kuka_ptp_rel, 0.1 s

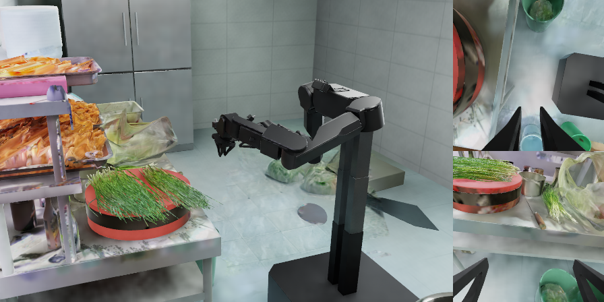R joints 13 17 -13 -133 -13 0 49, 465 -301 183, 95 -6 -30, -2 -99 15, 99. L joints 74 -8 -64 66 73 -28 -86, 633 -60 222, 6 -33 -94, -99 -16 0, 21. Torso joints 60. Base. Camera 1278 1676 909, -34 -88 -34, -93 36 0

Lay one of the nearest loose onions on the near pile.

L: GRIP(20.6)
SET_base({forward 5.1, left -0.7, turn_left 0.00})
